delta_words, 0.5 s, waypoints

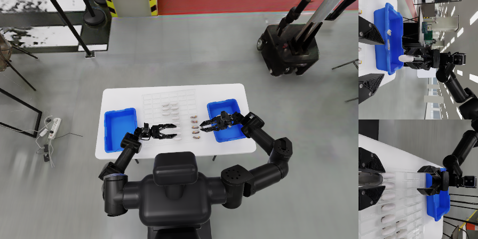R 150 1130 390, -87 49 -7, -9 -2 100, 22. L -27 1156 376, 100 2 7, 7 0 -100, 50. Camera 1328, 0 93 37, 100 0 0

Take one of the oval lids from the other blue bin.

R left 55 up 5 near 5 tipnear 2 cw 1 tipleft 15 close 10 L right 34 away 2 tipaway 1 tipright 1 open 1
